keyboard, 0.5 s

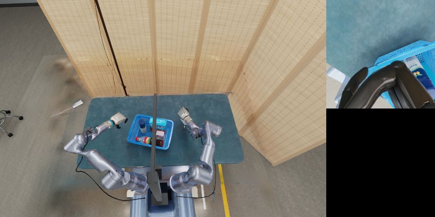R 173 1234 716, 11 99 8, -65 1 76, 62, tips -37 84 121, -50 136 130, -45 78 79, -57 79 65, -69 78 50. L -342 1191 614, 20 97 -16, 63 0 77, 49, tips 16 89 122, 34 130 138, 36 77 86, 48 79 70, 62 79 57. Camera 1380, -1 84 54, 100 1 0

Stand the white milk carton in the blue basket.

R> a54 r80 s42 q7 x26 L> z6
